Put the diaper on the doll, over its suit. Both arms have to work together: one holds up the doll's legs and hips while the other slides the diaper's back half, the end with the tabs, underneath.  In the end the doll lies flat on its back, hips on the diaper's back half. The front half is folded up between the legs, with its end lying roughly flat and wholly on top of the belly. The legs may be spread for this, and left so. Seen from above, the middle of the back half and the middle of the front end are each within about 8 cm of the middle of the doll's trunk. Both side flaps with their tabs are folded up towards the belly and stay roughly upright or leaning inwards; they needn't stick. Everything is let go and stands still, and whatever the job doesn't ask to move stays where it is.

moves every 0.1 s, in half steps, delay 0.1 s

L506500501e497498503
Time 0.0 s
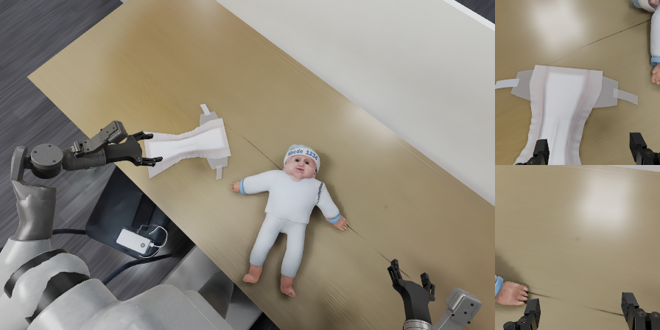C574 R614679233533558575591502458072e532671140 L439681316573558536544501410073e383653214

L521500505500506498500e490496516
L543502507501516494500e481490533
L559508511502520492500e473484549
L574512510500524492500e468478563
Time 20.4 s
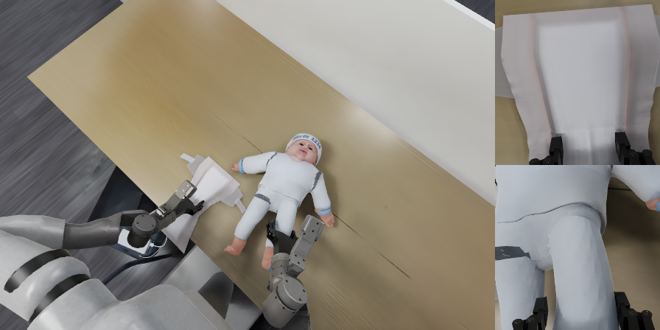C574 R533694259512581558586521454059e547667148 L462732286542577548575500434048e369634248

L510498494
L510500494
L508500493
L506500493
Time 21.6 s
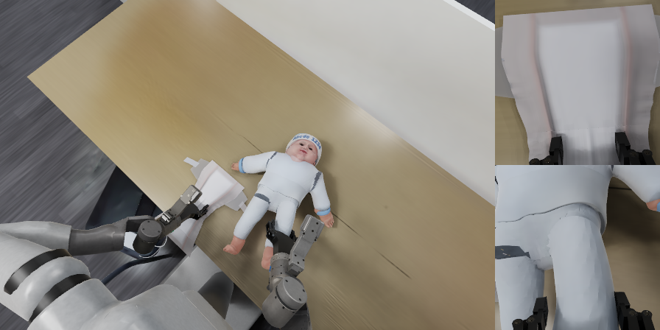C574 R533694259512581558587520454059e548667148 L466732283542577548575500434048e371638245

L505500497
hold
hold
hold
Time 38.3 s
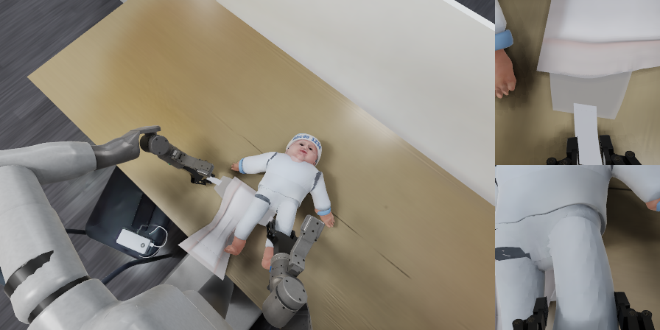C574 R533694259512581558586520454059e549667148 L475732302557579477462500407020e386628281

L530498484500496498490
L527498489
L525498487
L529498490498498500490
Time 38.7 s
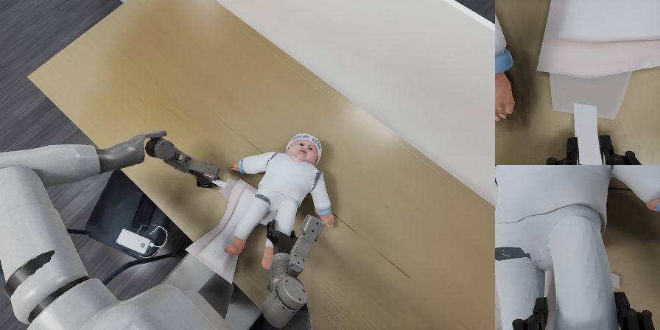C574 R533694259512581558586520454059e549667148 L480732299557579478465500406020e387630281

L532498493
L532498493500498498490
L528498494
L526498493500498500490
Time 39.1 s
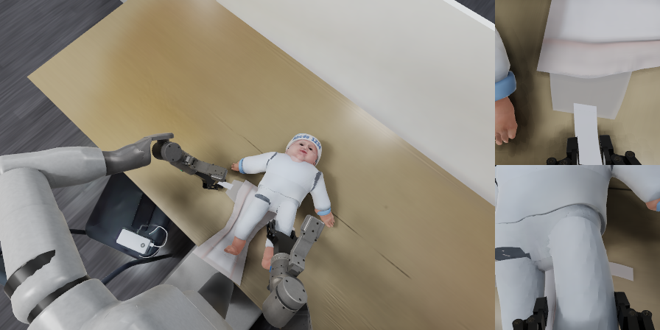C574 R533694259512581558586520454059e549667148 L486732298558579479466500406020e389633281

L528498496
L528498496
L523498497500498498490
L521498496
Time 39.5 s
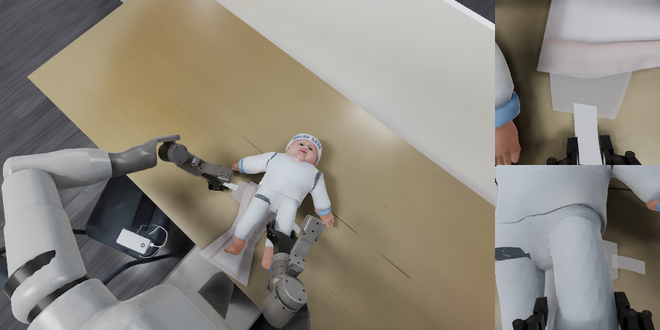C574 R533694259512581558586520454059e549667148 L490732297558579480468500405020e390635281

L517498496
L518496500
L516498501
L514500503502498500490
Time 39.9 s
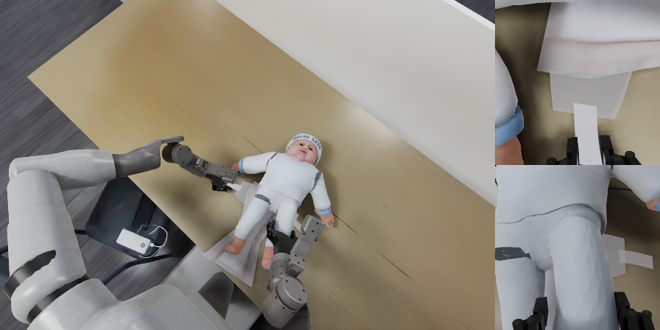C574 R533694259512581558586520454059e549667148 L494731297559578480468500405020e392637281

L512500503
L512498501
L512498501
L510500500
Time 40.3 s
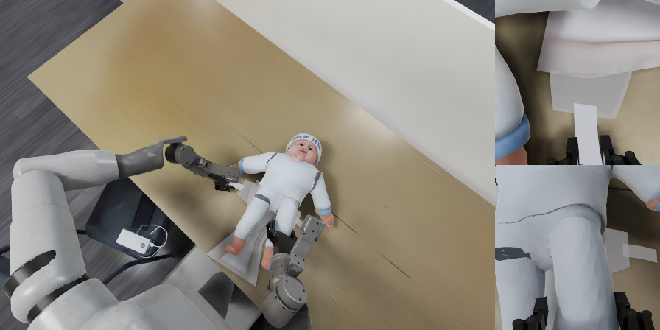C574 R533694259512581558586520454059e549667148 L496731297559579481469500405020e393639282

L508500502
L508500502
L510500502
L510500502
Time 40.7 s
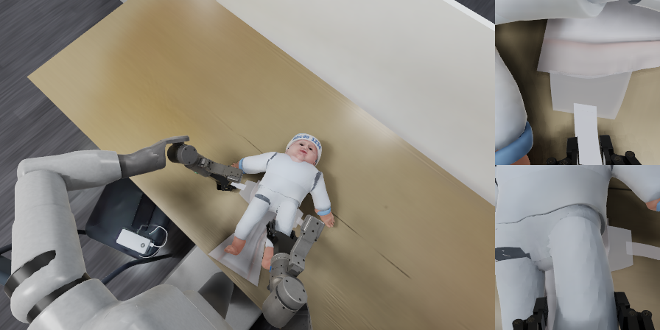C574 R533694259512581558586520454059e549667148 L497732297559579481469500405020e394640282

L509500504
L507500504
L508500502500498500490
L508500502
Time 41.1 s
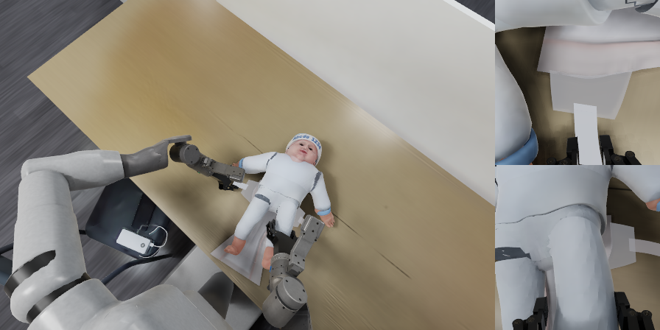C574 R533694259512581558586520454059e549667148 L499732298559579482470500405020e395641282

L510498502
L508498502
hold
hold
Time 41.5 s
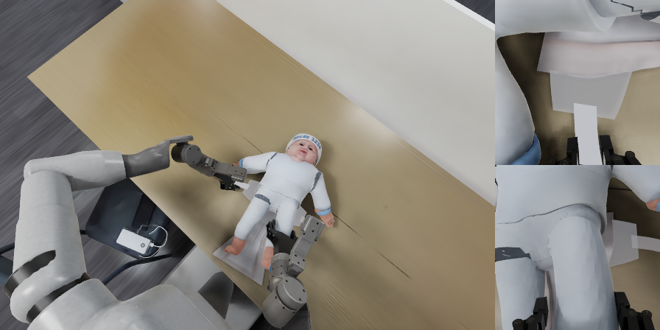C574 R533694259512581558586520454059e549667147 L500731298559579482470500405020e396641282

hold
R492528488
R487554477
R485552476
R487552477
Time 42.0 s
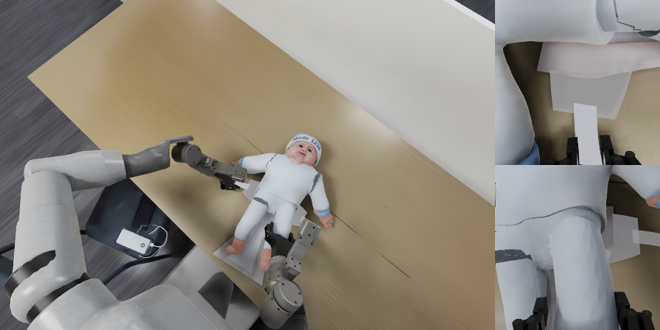C574 R532701256512580558586520454059e548666143 L500731298559579482470500405020e396641282

R486562479
R479570475
R473566476
R474554478e479504483
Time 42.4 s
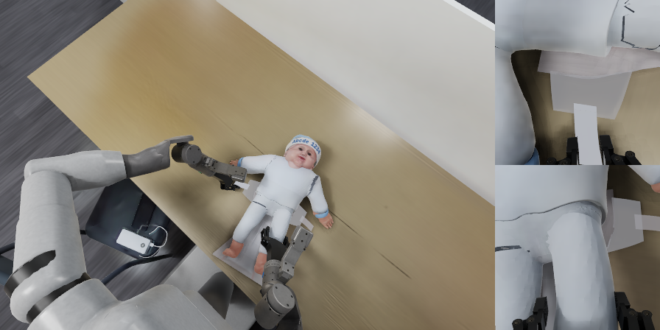C574 R529711254513579560586521454059e547665139 L500732298559579482470500405020e396641282

R480546481e481504486
R481542486
R484536490
R486532491
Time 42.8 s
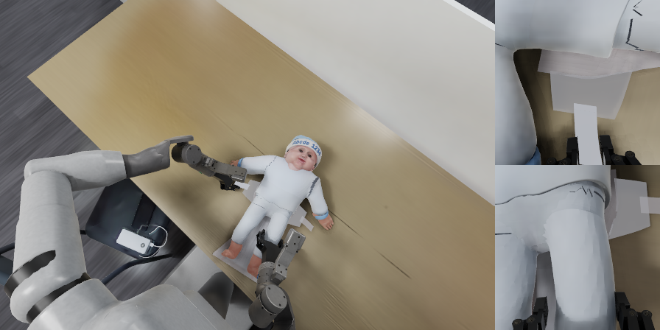C574 R527717253513580559586520454059e545666137 L500732298559579482470500405020e396641282

R488524491
R490520492
R490522492495498503490
R490524492493498503490
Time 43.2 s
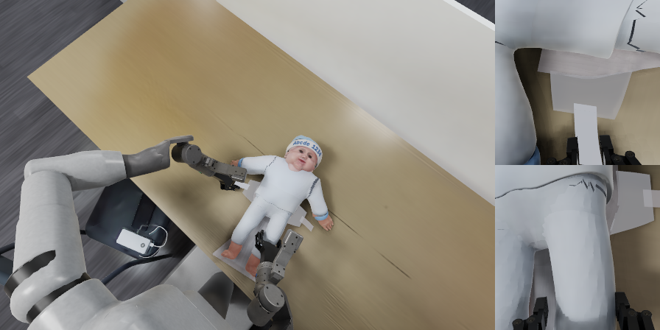C574 R526720252513580559586520454059e545666137 L500732298559579482470500405020e396641282

R489522494493498503490
R489520494493498503490
R491516494495498503490
R492514492
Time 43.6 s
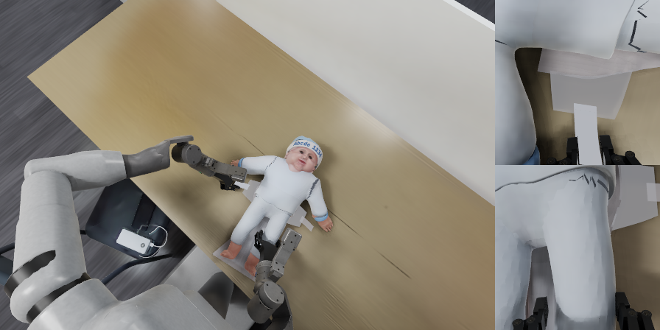C574 R526722253511581557587520454059e544666138 L500732298559579482470500405020e396641282

R492514492
R492514492
R494514490
R494514490
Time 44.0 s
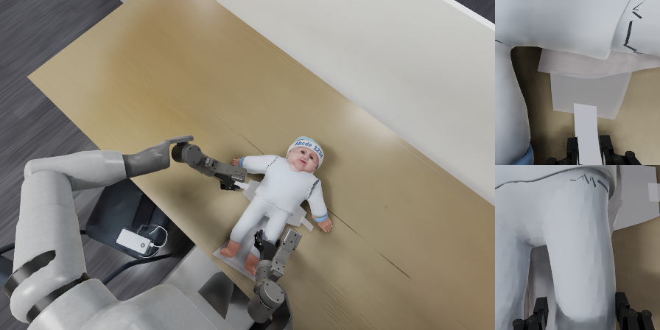C574 R526722253511581557587521454059e544666138 L500732298559579482470500405020e396641282

R494514490
R492514490
R492514490
R494514490
R494514490
R492514490
R492514490
R494512490
R492508490
R492504490
R492500488
R494498490
R495500493
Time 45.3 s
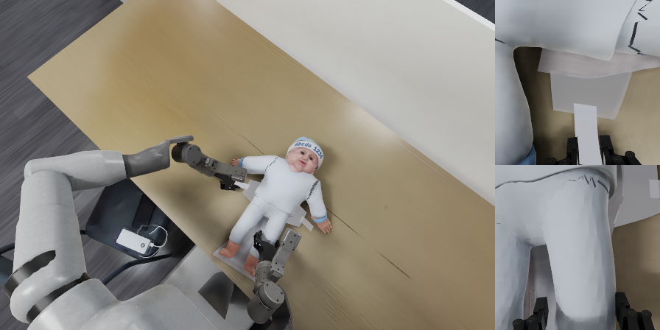C574 R525722252510582557587521454059e544666138 L500732298559579482470500405020e396641282

R497502495
R499502496
R499502496
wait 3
R505500495500494500490 L500490500505500513490
R510500492500486500490 L502478498509500524490
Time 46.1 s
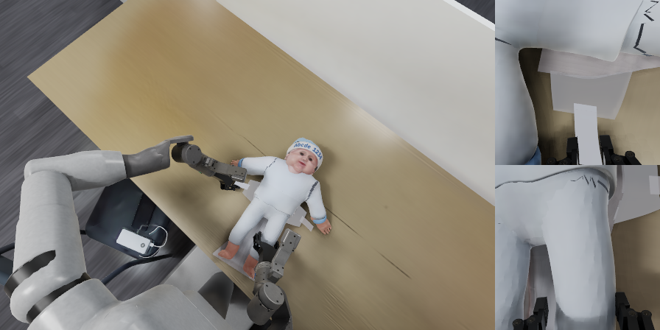C574 R524722251509582556587521456059e546666137 L500731298555581483470500404020e397641283

R511500496498488500490 L505480497507502516490
R518500494498482498490 L507484497507502516490
R524500491500474498490 L507484497511500525490
R526500493500480498490 L509484496509500516490
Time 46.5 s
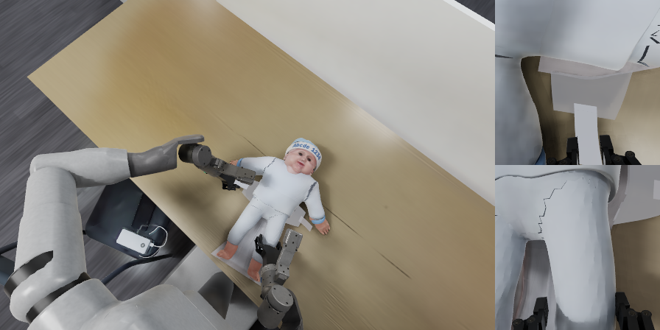C574 R527722249500582557593521469059e552662135 L500728298541590489470501404020e400641285

R526500493500480498490 L511484496507502516490
R528500494500472500490 L509484498509502524490
R528498496500480498490 L511486496507502516490
R527498498501482496490 L511486494508502518490
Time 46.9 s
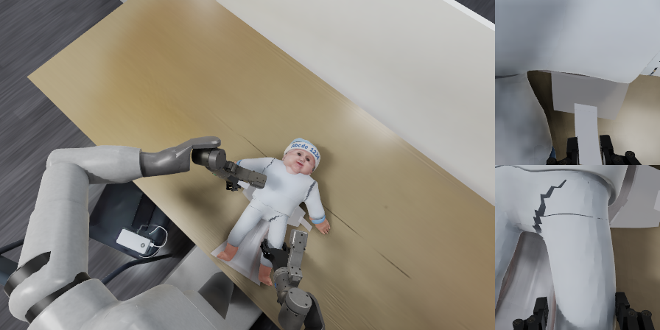C574 R531722247491582556596521484059e561655134 L502725298529595493470503405020e408642288

R525500499500474498490 L510486494511500527490
R522500501500484498515 L513486495507500516514
R512498503500498498515 L509494498502502502514
R503498503500500500512 L498502498500500500512
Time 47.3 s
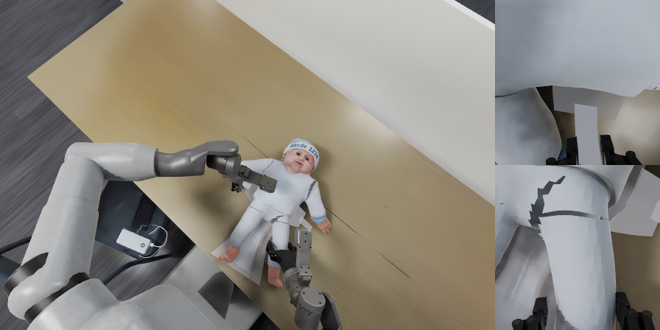C574 R534722247486583554598521495070e565651135 L503723297518598498469504405030e415642291

R503498505
R503496505 L497502497
R503496505
R501496504
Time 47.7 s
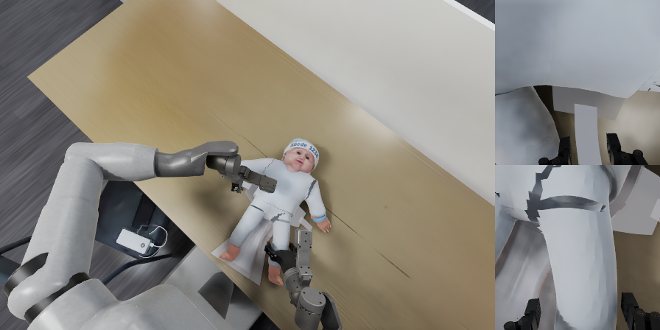C574 R534722247485583554598521495072e566651135 L503723297518598498469504405033e414642291

R503486503 L494490499
R506476501 L488480497
R508470502 L488474499
R508470500 L488474499
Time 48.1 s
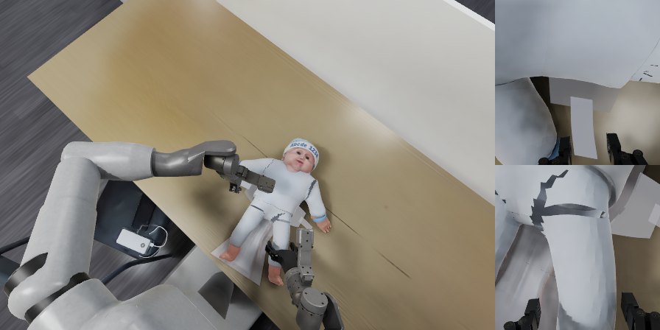C574 R534719247485583554598521495072e566651134 L501721296518598498469504405033e413641291

R508470500 L490474500
R508478500 L492480500
R502484498502500498489 L489484494
R497488495500500498489 L485486486
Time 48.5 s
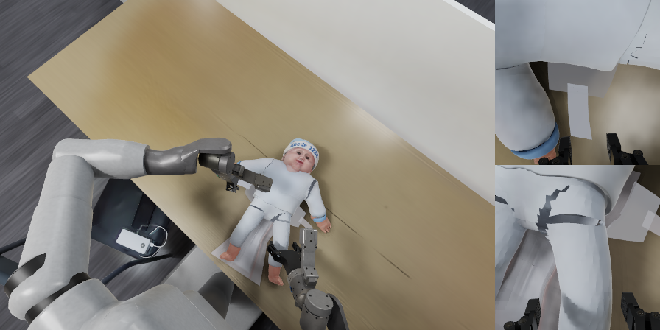C574 R535713247485582555598521495068e567649133 L498716296518598498469504405033e410638292

R493490492500500500493 L481488482e483484502
R492488492 L481488482e483482502
R492488490 L479488483
R495492493 L486492487
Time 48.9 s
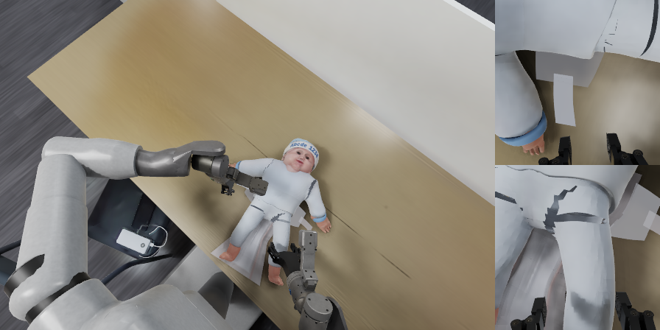C574 R534711246485582555598521495062e567649132 L495713292518598498469504405033e406636292

R488504489498500500473 L488494487498502500500
R481510486498500500473 L487494485
R473512484500500500483e499498494 L485494482497502497500
R473512484 L484494480
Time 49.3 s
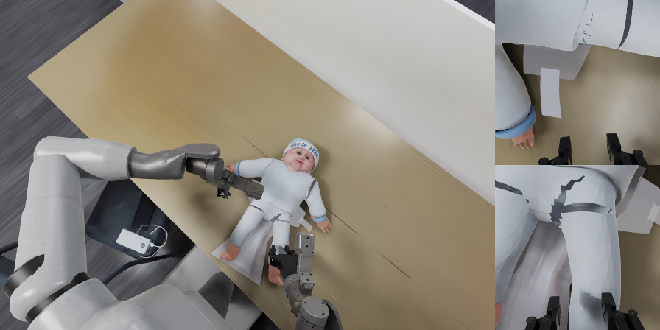C574 R531712244486582555598521495035e566649131 L492712289519598497468503405033e403634291

R475512482 L483492482497502497500
R482508488 L491496486
R481512494496498507487 L492498488495502495500
R478516497493498513487 L492498482492506490500
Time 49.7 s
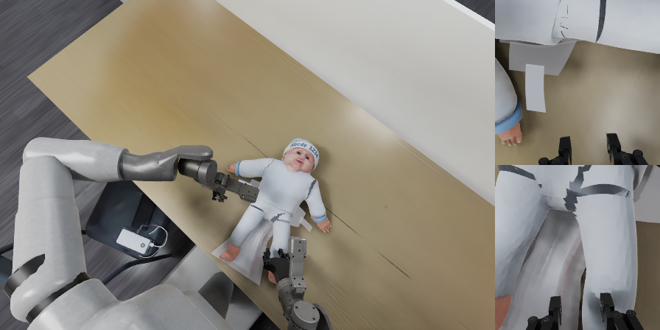C574 R527714241484582555597522495030e566649131 L490711286522597493467501406033e399632289

R476518497491498514492 L488500481492506490500
R478518499493498515500 L488500479492506490500e474470496
R487512501496500507500 L493500486495504495500e485476501
R487512503494500509490 L490502490495504495505
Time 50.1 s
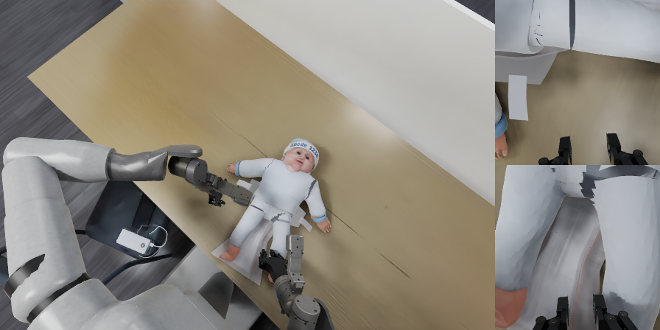C574 R523717241476583550595530495022e565651133 L488711282527595487463498407033e393628288

R479516504491498514490 L493500484492506490506
R482518506492498517494 L486502481492504492500
R482520508492498517500 L488500481492504492500
R489514504494498509500 L492500488493504494500
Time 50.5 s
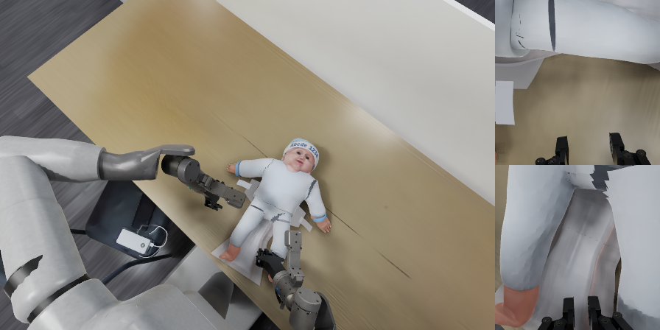C574 R518721242466583545591541494013e565653136 L486711279533592480459495409038e390624287

R487512505494498511494 L492502488493504494500
R478516506492498517494e509502524 L491502484492506490500
R480520508492498517500e510502529 L488502481492506490500
R482520506491498514500 L486502481492504492500
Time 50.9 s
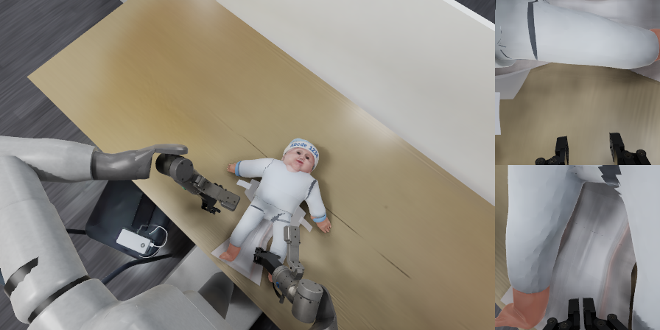C574 R515724243457581540587550493004e565654140 L485710275538589474455494411038e387620286

R487512503494498509500 L490504488493502496500
R484506507497498503496 L490504488495502497500
R479506512497500503500 L491502484493504492500
R472506514e503504525 L488504481492506492500
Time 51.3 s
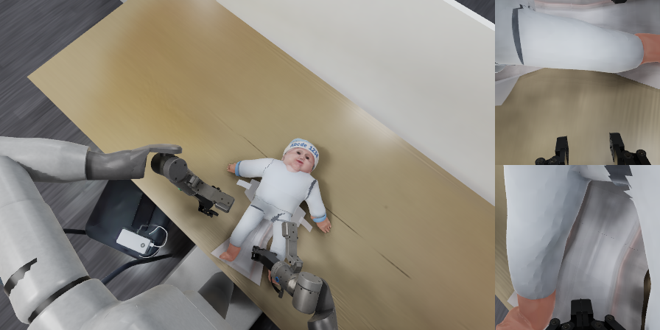C574 R512725244453580537584553492000e565655144 L484710273541586470452492412038e386618285

R475508513497500503500e505502526 L487504483492506492500
R479508512 L489504485491504494500
R478506516 L492504490
R476504515 L495504497
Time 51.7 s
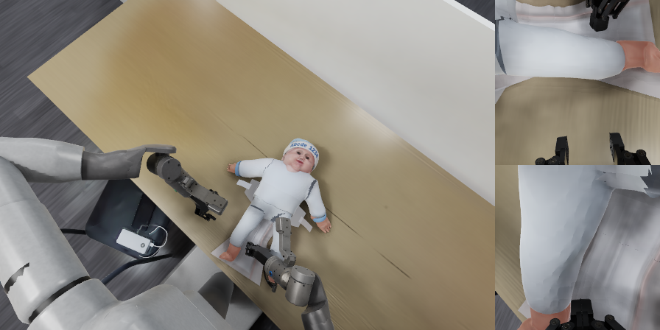C574 R506727247451580536583555491000e564657149 L483710269545581463448490415038e384616284

R474502517
R474502517e497504524
R474502517e499504524
R488502510
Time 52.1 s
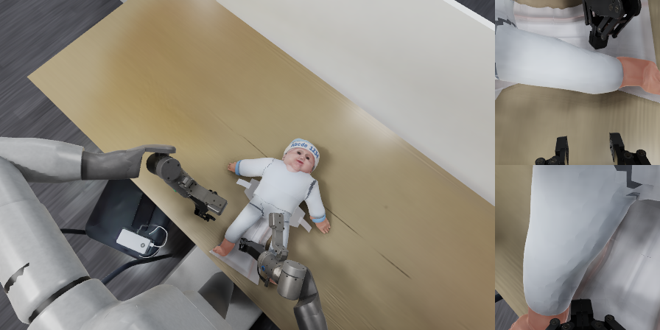C574 R501727251451580536583555491000e562659152 L482710269545581463448490415038e384616284

R485500511
R482502517
R475500521
R479500520
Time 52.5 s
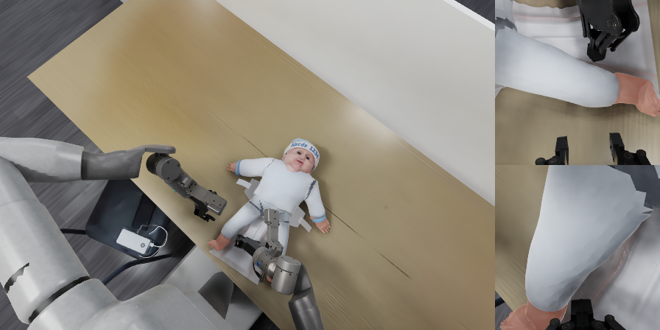C574 R499727253451580536583555491000e561660156 L482710269545581463449489415038e384616284

R480500518
R479500520
R477500520
R482500519e497502524
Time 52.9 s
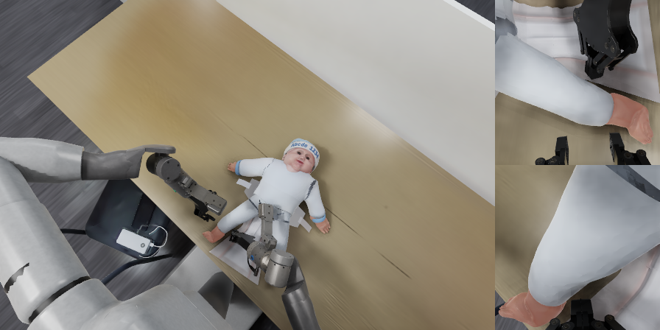C574 R494727258451579536583555492000e558662160 L482710269545581463449489415038e384616284

R497502503e508494510 L505500489502500500500
R512504490 L509502477
R518506483 L511502468502502500500
R518504483 L513502470504502501500
